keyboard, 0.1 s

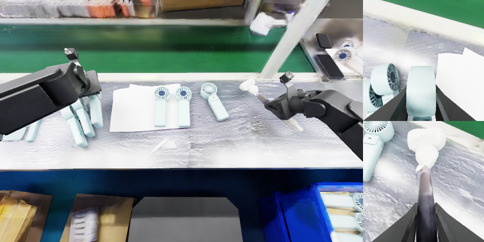R 328 484 347, -34 77 53, 84 0 54, 26. L -316 442 381, -15 86 49, 95 0 30, 31. Base. Camera 549, 0 87 50, 100 0 0

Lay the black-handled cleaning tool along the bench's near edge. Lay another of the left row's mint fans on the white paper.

R> a2 r4 x26 L> d2 r2 s2 x31
